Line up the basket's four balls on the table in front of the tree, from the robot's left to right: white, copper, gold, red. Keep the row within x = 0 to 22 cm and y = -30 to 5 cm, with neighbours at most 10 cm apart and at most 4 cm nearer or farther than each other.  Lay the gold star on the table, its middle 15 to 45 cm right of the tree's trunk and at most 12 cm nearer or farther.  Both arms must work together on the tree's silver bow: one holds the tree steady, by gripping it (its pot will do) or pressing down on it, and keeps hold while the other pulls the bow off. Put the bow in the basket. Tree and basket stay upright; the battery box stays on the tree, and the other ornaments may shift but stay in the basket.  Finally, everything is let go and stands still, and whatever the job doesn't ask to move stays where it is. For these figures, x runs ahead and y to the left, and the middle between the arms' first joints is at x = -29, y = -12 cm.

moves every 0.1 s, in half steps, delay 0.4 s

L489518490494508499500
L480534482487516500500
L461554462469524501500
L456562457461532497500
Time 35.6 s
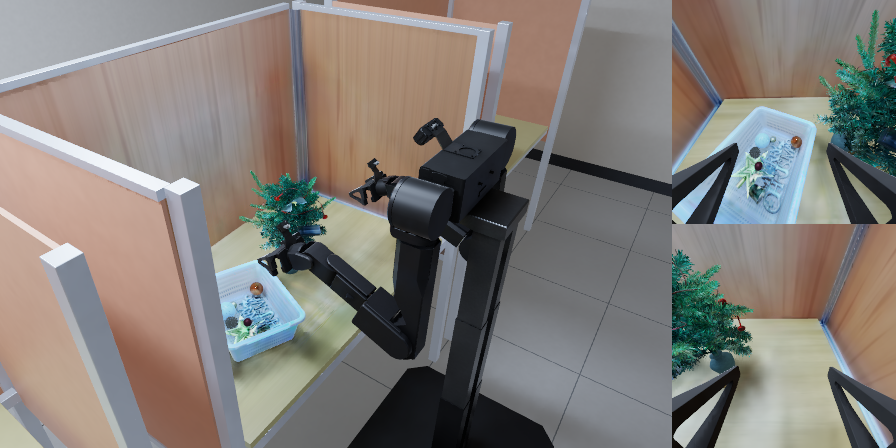C534 R520727642425536555559498581100e621739583 L452727548423534554557500582099e539738469

L453560458461536499491
L453552465462536502491
L455556468462536500481
L460562472463536498486
L458564472461536499480
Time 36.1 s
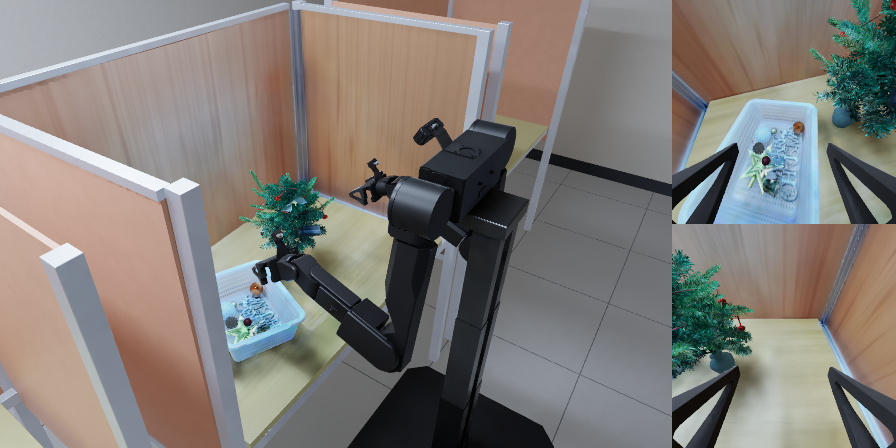C534 R520727642425536555559498581100e621739583 L447737543440547565578513562095e527732456

L460566472461536497487
L459566474461536497483
L460568472461534499491
L462566473461534499500
L464568474461536499500
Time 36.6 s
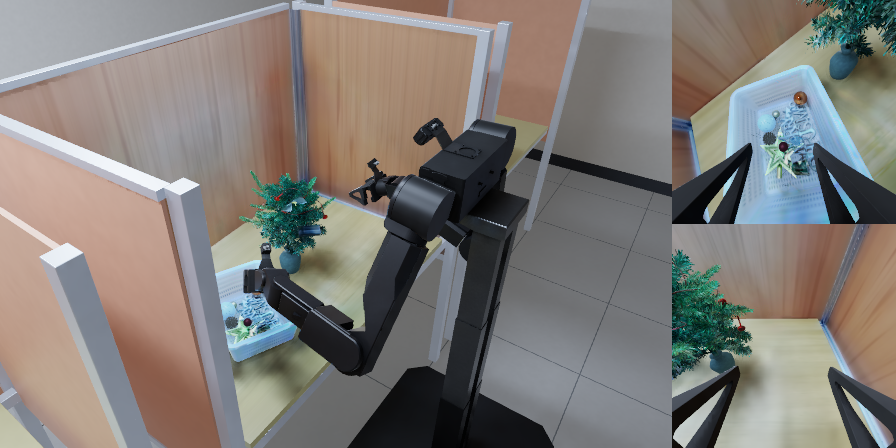C534 R520727642425536555559498581100e621739583 L441751538465567566594527523060e505718447

L464562479463532498500
L467560480466528497500
L475552486471524500500
L484544492474520499500
L493534501480518500500
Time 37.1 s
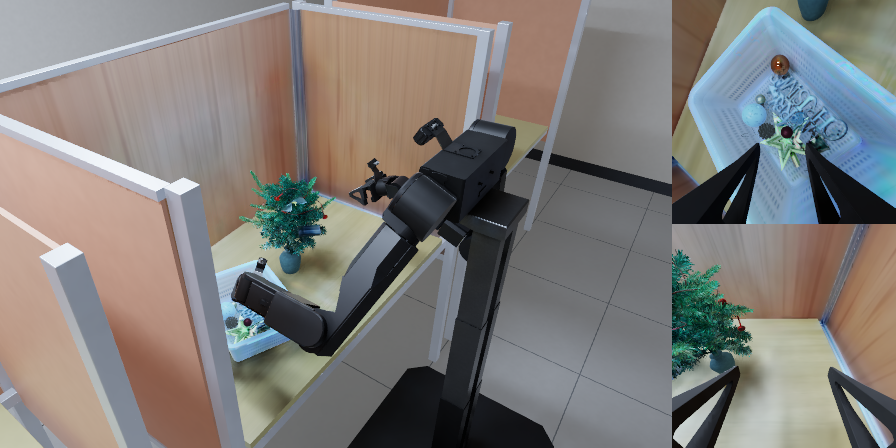C534 R520727642425536555559498581100e621739583 L435767535487585550594527479051e487707454

L499524513487512499500
L498514508492506498500
L497506501
L496502500
L496500503
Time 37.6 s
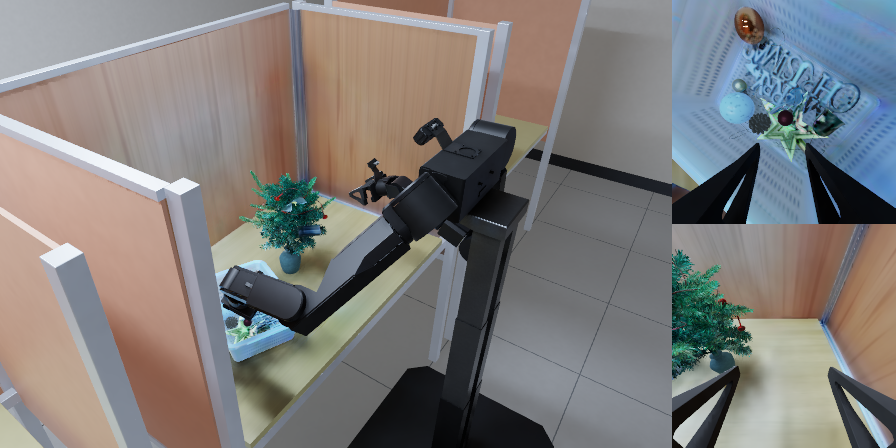C534 R520727642425536555559498581100e621739583 L431776532494593536588522458051e477700463

L495500502
L495500502
L498500504
L500502504
hold
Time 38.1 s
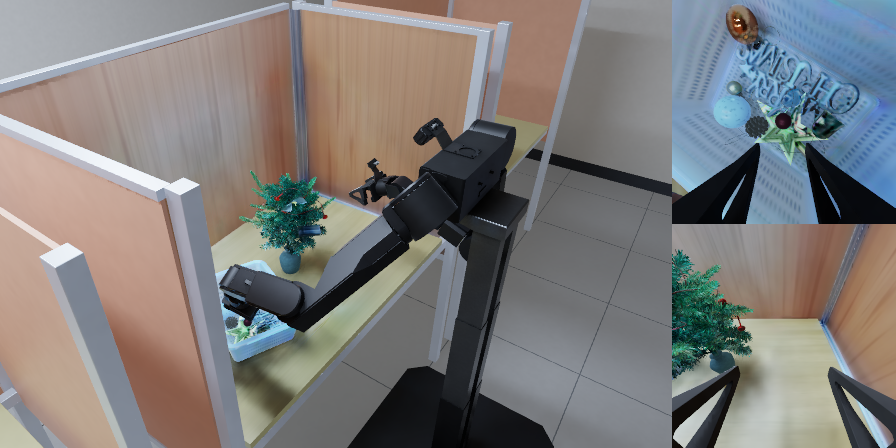C534 R520727642425536555559498581100e621739583 L431776532495594534588520457051e476699465

hold
hold
hold
hold
hold
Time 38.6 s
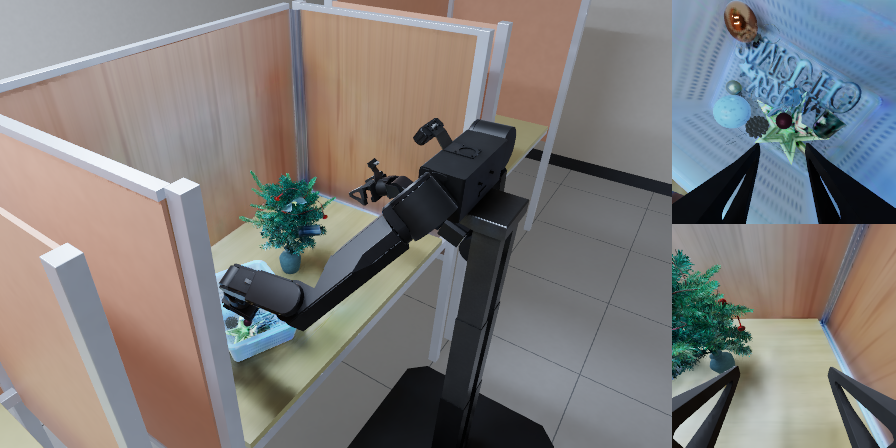C534 R520727642425536555559498581100e621739583 L431777533495594534588520457051e476700467

L501524512
L502550523
L512566530
L510566525
L502546510
L496530498
L496514494497498501467
L500506496498498499467
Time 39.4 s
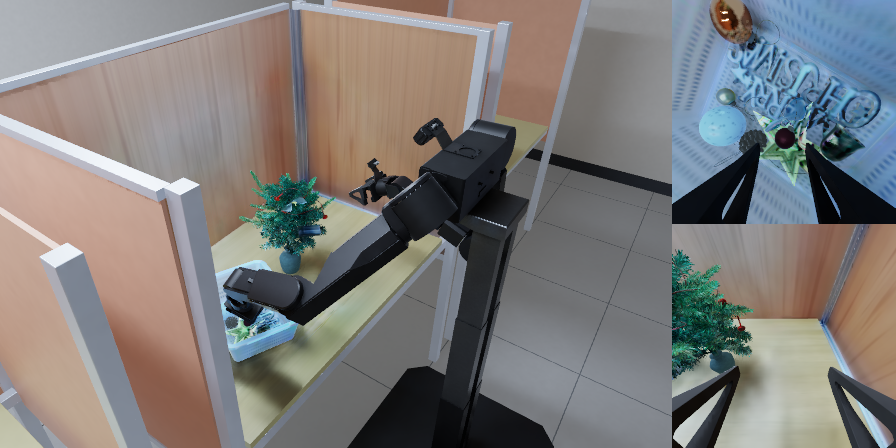C534 R520727642425536555559498581100e621739583 L431787539495594535587521456051e475701474

L504502502501500498481
L502502501500500500492
L502502501500500500492
L504502502500500500492
hold
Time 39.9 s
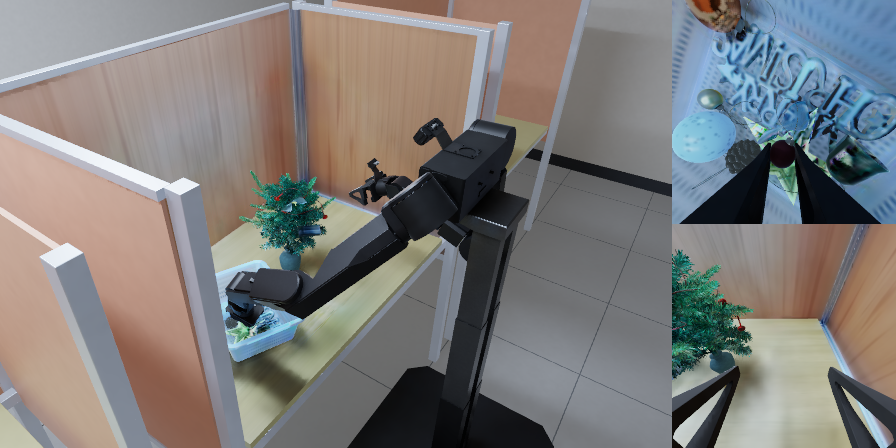C534 R520727642425536555559498581100e621739583 L431791538495594533588520457026e475702479

L504502502
L504502502
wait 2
L503466499504500500490
L501428498508498502490
L514388509523492508490
L518370491531484514490
L562386509532488511490
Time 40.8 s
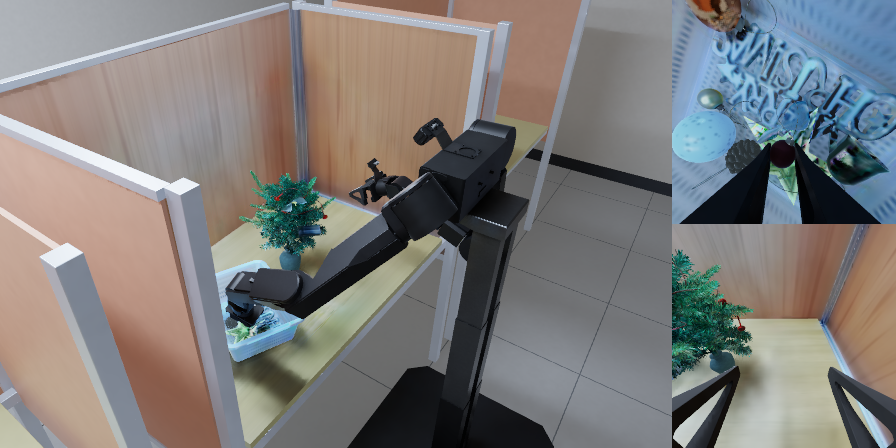C534 R520727642425536555559498581100e621739583 L432790539495594532588519457026e477703475

L595404538530490507490
L614428564525492503490
L630448576520494494490
L636470583513494486490
L629482578508490484490
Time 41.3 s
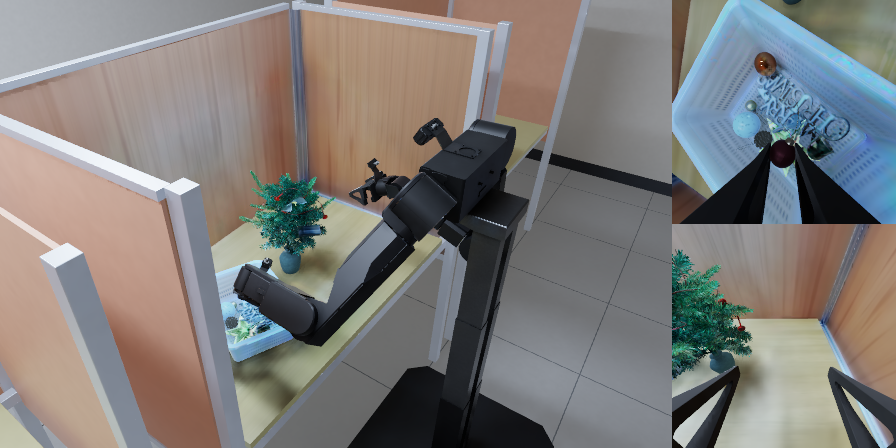C534 R520727642425536555559498581100e621739583 L441764542484586549592531475026e487710459

L622494579501488478490
L625504578495488473490
L622514584494492480490
L628524584499498484490
L625536578500502491490
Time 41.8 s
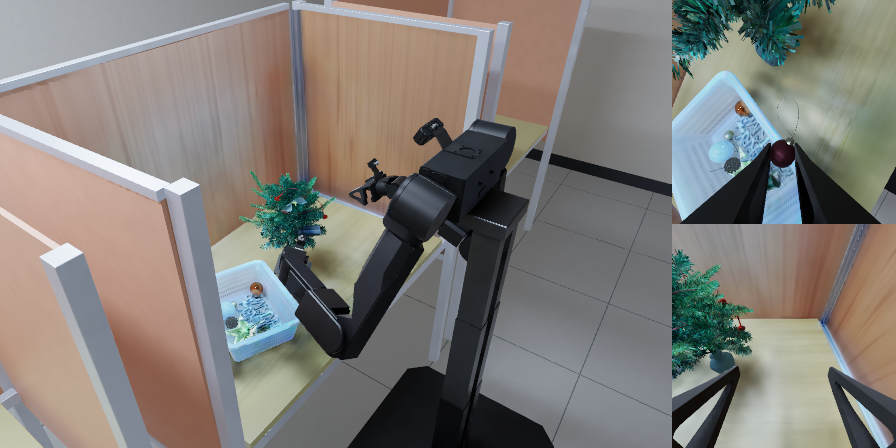C534 R520727642425536555559498581100e621739583 L471759560488585552597520489026e504725464

L619542576
L613548575
L608558571496502494490
L597566561496502494490
L589570555495502496490
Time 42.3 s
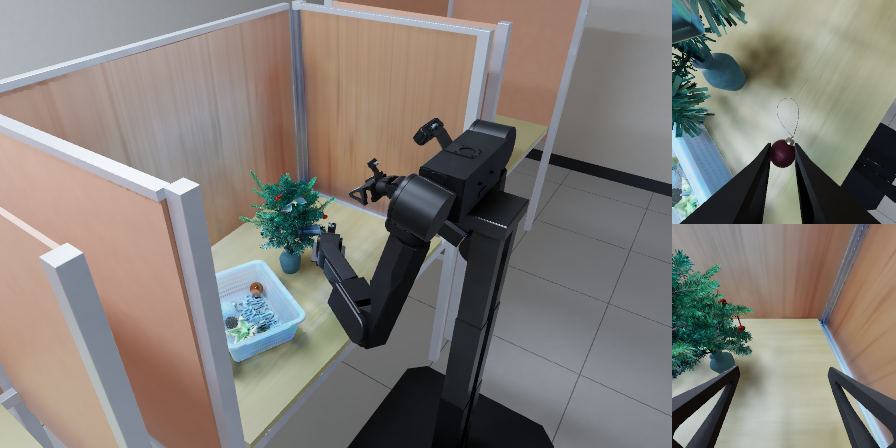C534 R520727642425536555559498581100e621739583 L499764582494587549599511494026e519736483

L575572542493502497490
L569572537494502495490e511498538
L551574524493502497490e497496530
L533578513492506498490
L505562509
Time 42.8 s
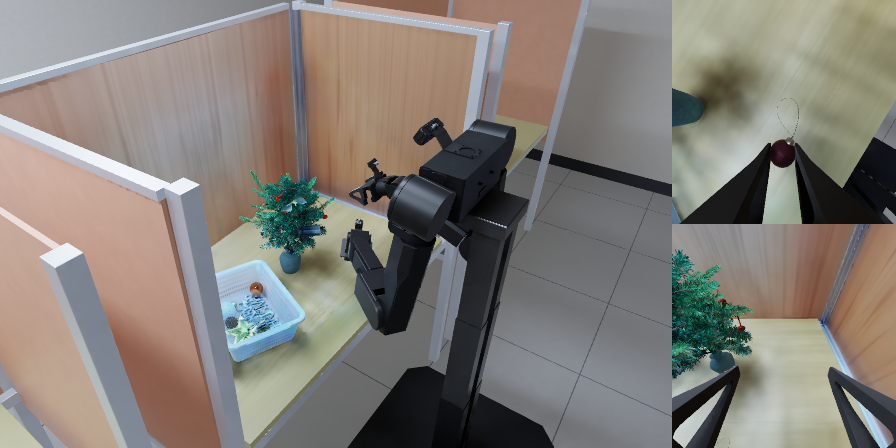C534 R520727642425536555559498581100e621739583 L520775600494586551599510494026e531739497

L496550503
L495544496
L495540496e475494506
L496522498e477494507
L489512495
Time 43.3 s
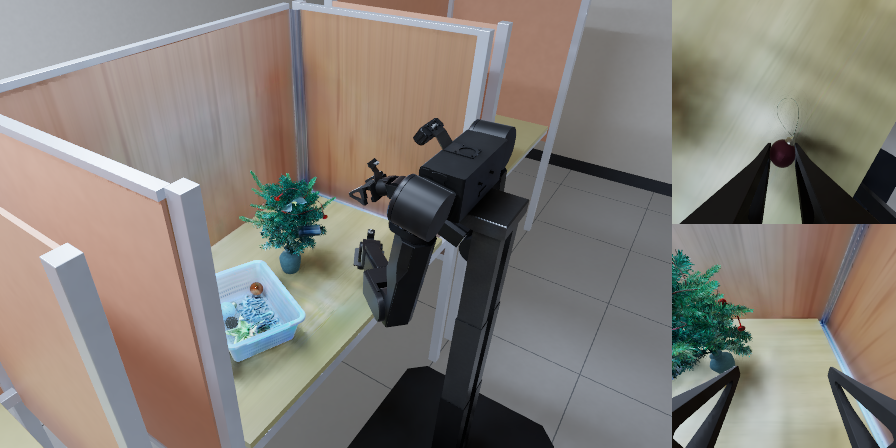C534 R520727642425536555559498581100e621739583 L528790604497587549599507493026e532738503

L486508493
L487508494
L487506494
L486506493
L488504497
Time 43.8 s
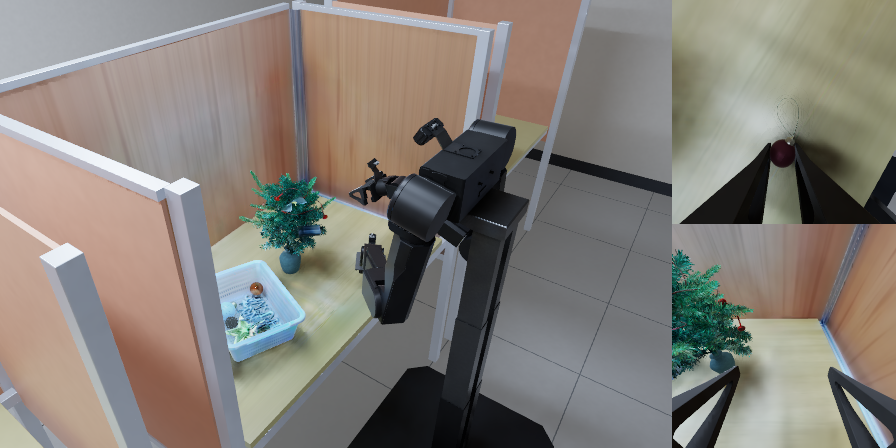C534 R520727642425536555559498581100e621739583 L530794605498587549599506492026e531737504

L491504496
L494506493
L496504494
L498504495
hold
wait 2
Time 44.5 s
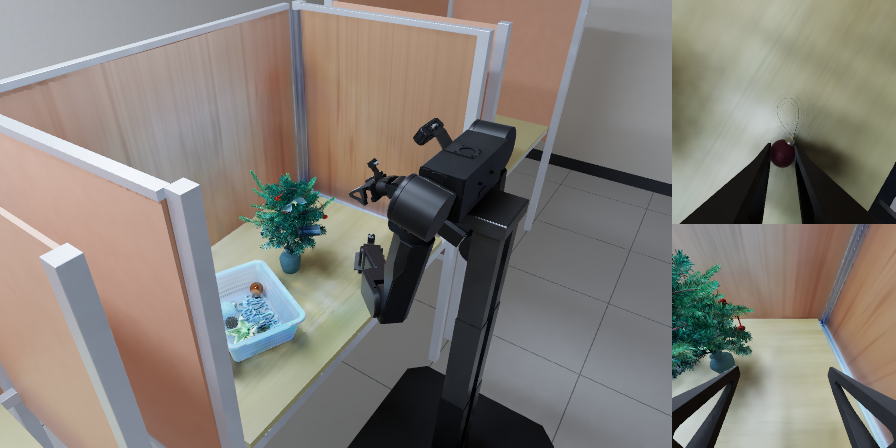C534 R520727642425536555559498581100e621739583 L529794605498587549599507492026e530737505

L500500500500500500514
L502500501500500500511
L502500501500500500507
hold
hold
hold
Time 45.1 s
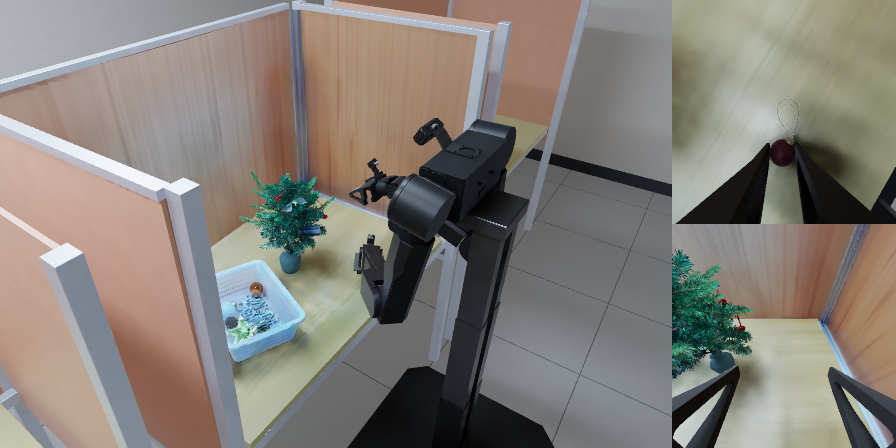C534 R520727642425536555559498581100e621739583 L528795605497587549599507492036e530737504

L502468490500498500500
L505436480503496499500
L479400468516484494500
L458394447521470488500
L419408433521464488500
L404420431520466485500e488500417
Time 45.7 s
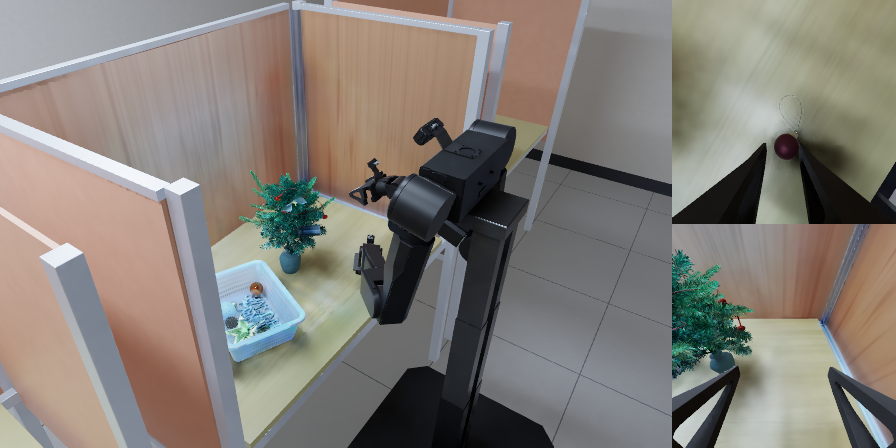C534 R520727642425536555559498581100e621739583 L527790603496589546599509492036e530738501

L393428432518466486506e482496430
L388434432517466488506
L392442434515464483510
L392448434511466481507
L384452437508468482509
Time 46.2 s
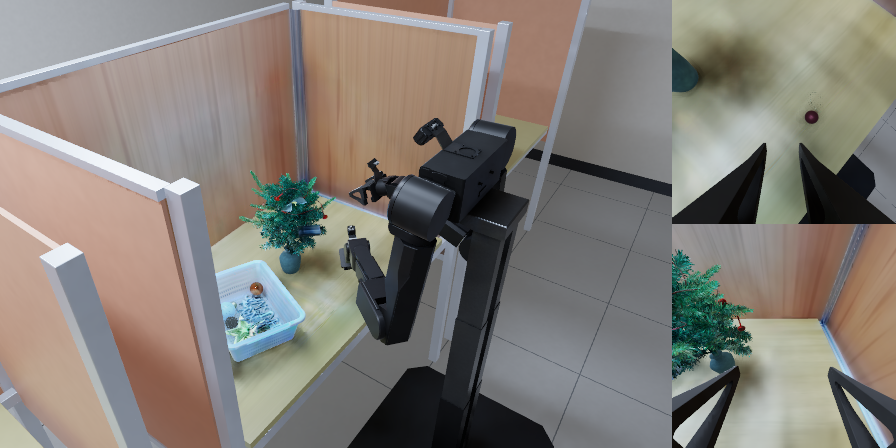C534 R520727642425536555559498581100e621739583 L509771588493582556598494520038e530739485

L376454440507468481506
L365452448507466481509
L359458452502464481507
L362480455498466475500
L364490461497466472500
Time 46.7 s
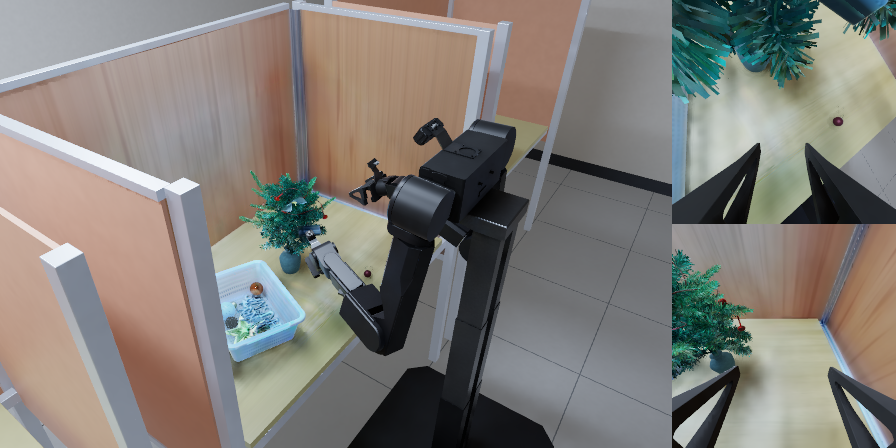C534 R520727642425536555559498581100e621739583 L484762572494580560585472545052e524737476

L361510471493464472500
L364528483493466472500e407454534
L394558505492468470500e417454545
L417582512486470474500
L464590530491480476500
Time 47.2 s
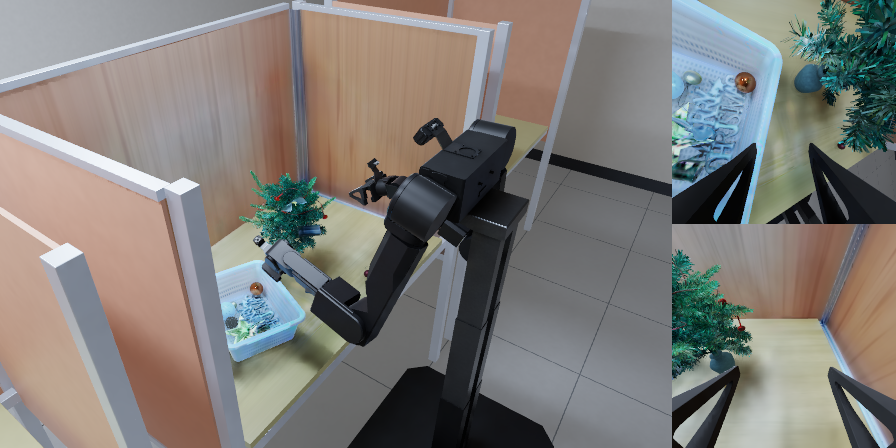C534 R520727642425536555559498581100e621739583 L451756563493582557560458568058e509731481

L494584541494488480500
L513564544498496486500
L514544537499502493500
L506520520
L507506514
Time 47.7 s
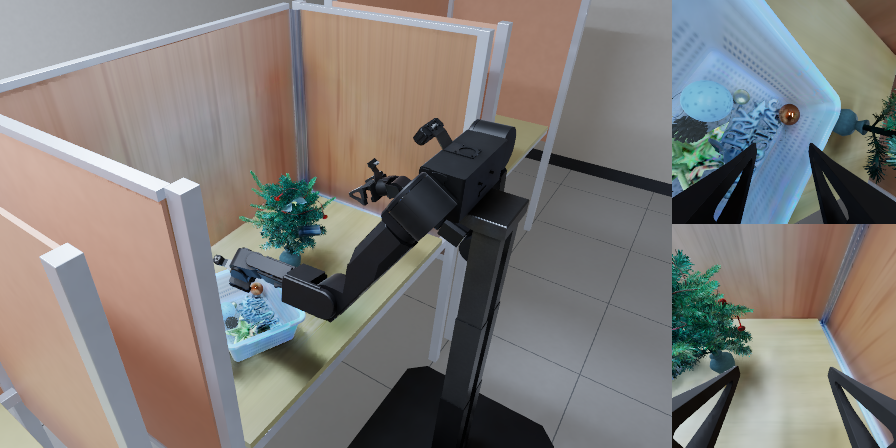C534 R520727642425536555559498581100e621739583 L430772564495586550533454582058e494722490

L506496516
L506494516
L506494516
L506494516
L504494515
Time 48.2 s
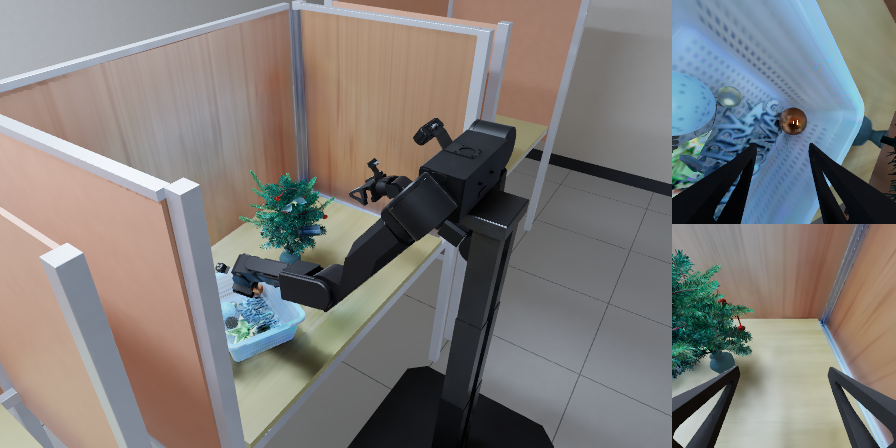C534 R520727642425536555559498581100e621739583 L431778567498587549532454583058e492720496

L502494510
L500496504
hold
hold
L500522518501496498500
L502544534502492496500
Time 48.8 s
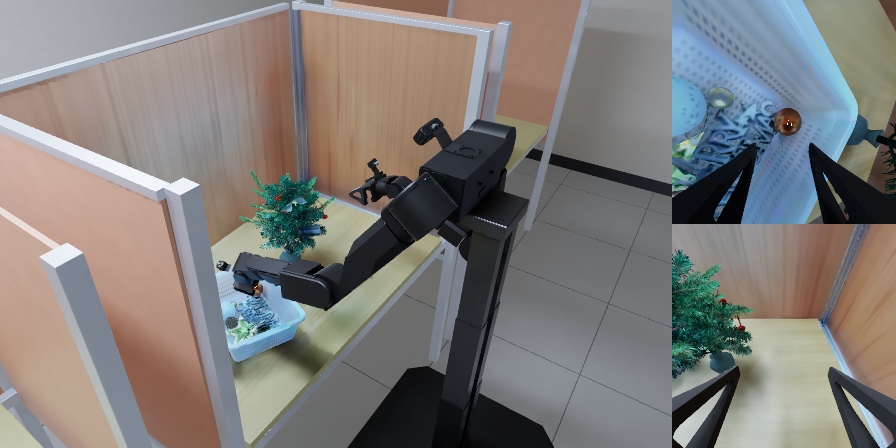C534 R520727642425536555559498581100e621739583 L431778569498587550532453582058e492720498

L511560538500494491500
L514566531498498490500
L511558510495498491500
L511544496493498490500
L512530493494498493477
L514518493494498493477
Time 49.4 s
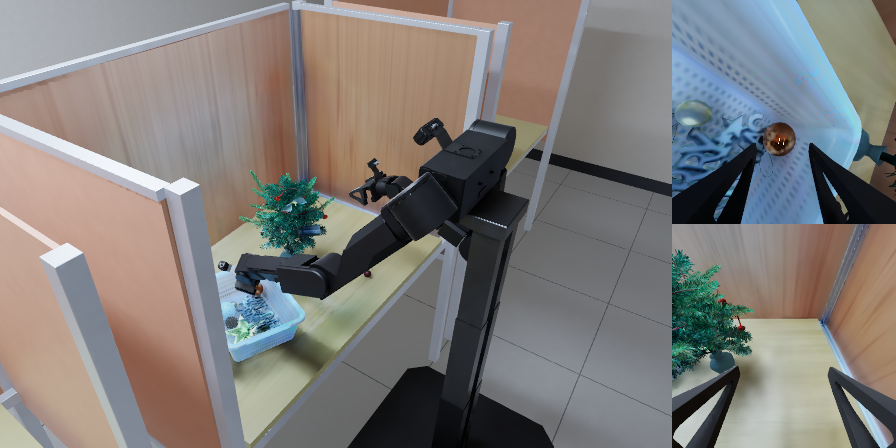C534 R520727642425536555559498581100e621739583 L430785578495585553531451582058e489715505

L511508501499500497489
L509506500501500498492
L509508500501500498492
L506504501500500500492
L507506499
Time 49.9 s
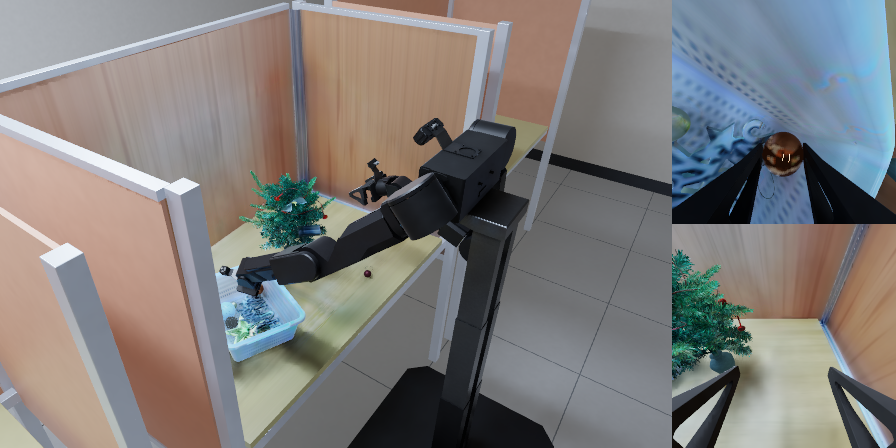C534 R520727642425536555559498581100e621739583 L430789578497586551528452583044e484709511

L504504502
L508510497
L507510494
L505508494
L505508494
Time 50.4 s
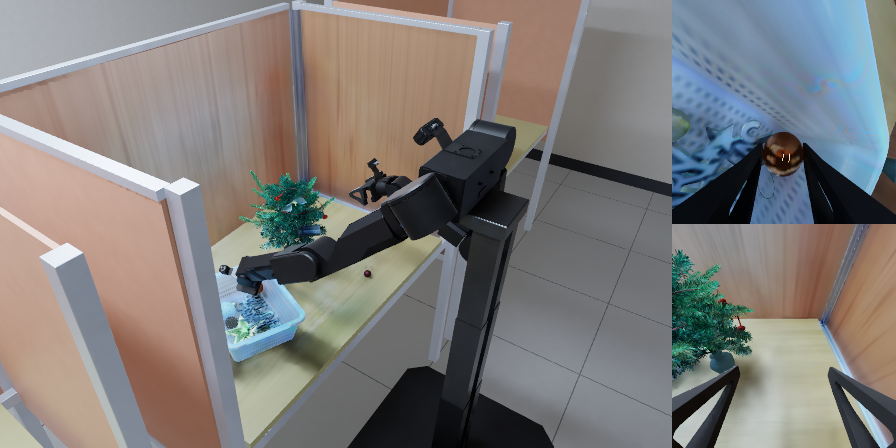C534 R520727642425536555559498581100e621739583 L430788579497586551529452583044e484709511

L504508495
L503504499
L502502496
hold
hold
hold
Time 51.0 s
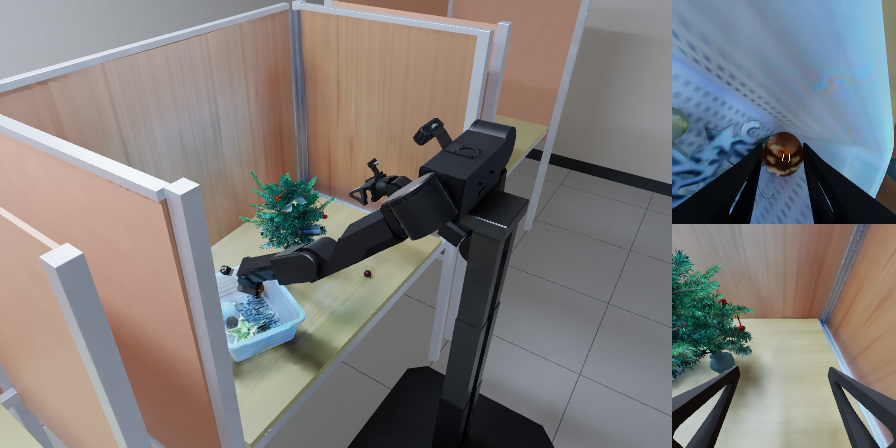C534 R520727642425536555559498581100e621739583 L431789579497586551529452583044e485709510

L493468492
L483434485
L466382484507500510490
L447338482507498512490
L461322471516500523490
L497332463520504527490
